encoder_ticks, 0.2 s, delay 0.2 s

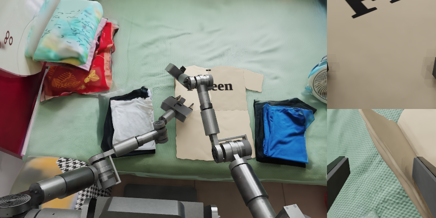R joints 157 -105 -92 -33 2 58 47, 772 -51 123, 65 25 -72, -34 -75 -56, 50. L joints -118 -114 150 -44 33 32 -56, 659 -125 15, 72 -45 -53, -54 -84 0, 80. Camera 42 -40 1194, 43 3 -90, 6 -100 -1
3834,854,996,1669,2070,2705,2577,50,711,748,3750,1544,2424,2415,1416,80

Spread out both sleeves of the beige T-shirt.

3839,840,1000,1699,2073,2659,2600,50,707,746,3751,1543,2403,2431,1424,80
